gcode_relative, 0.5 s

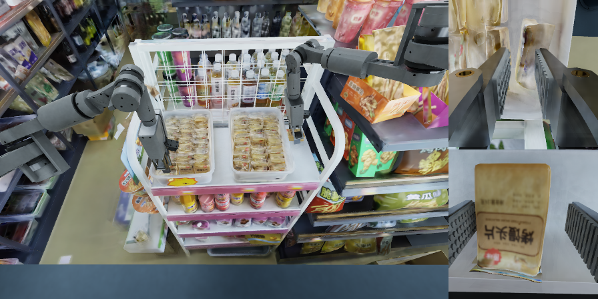R 627 -281 35, 1 -26 -97, -100 -5 1, 67. L 439 181 95, 0 0 -100, -100 -4 0, 19. Base. Head 0 52. Camera 56 -6 666, 62 0 -79, 0 -100 0

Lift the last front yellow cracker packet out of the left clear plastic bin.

T1 G91 G1 X3.4 Y-0.4 Z91.1 A-0.1 B-0.3 C0.0 S69.1
T2 G91 G1 X0.4 Y0.8 Z-16.3 A0.1 B-0.1 C0.2 S15.2
